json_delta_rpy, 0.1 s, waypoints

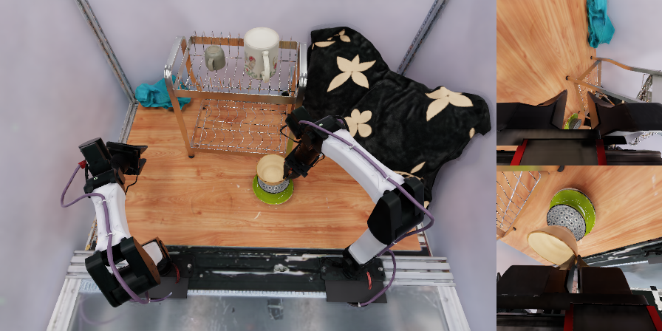R 249 -97 164, 14 16 -98, -63 -75 -21, 5. L 313 376 188, 82 6 -57, 57 -21 79, 44. Camera -178 7 942, 51 2 -86, 2 -100 -2

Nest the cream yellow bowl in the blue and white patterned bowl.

{"right": {"position": {"x": 15.9, "y": -10.4, "z": -46.7}, "rotation": {"roll": 2.7, "pitch": -3.3, "yaw": 0.8}, "grip": 0.00}, "left": {"position": {"x": -0.1, "y": 0.7, "z": -0.1}, "rotation": {"roll": 0.3, "pitch": 0.1, "yaw": 0.4}}}
